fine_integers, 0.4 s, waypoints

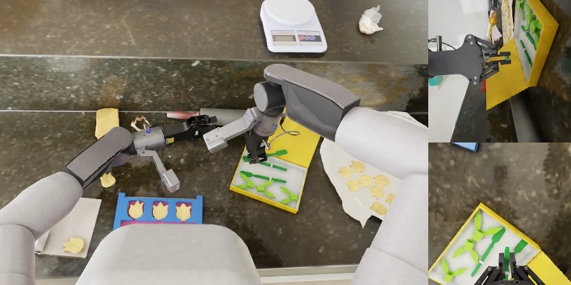R 474 -189 65, 1 -1 -100, 97 25 1, 6. L 572 -86 85, 31 -95 0, 5 2 -100, 30. Camera -7 11 846, 56 -11 -82, -6 -99 9
47432,-18934,6488,19165,24748,30,623,57226,-8610,8525,-2678,20389,-20158,3006

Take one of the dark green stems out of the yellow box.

47416,-16449,7335,13185,28322,25,0,57211,-8629,8537,-2689,20379,-20157,2988
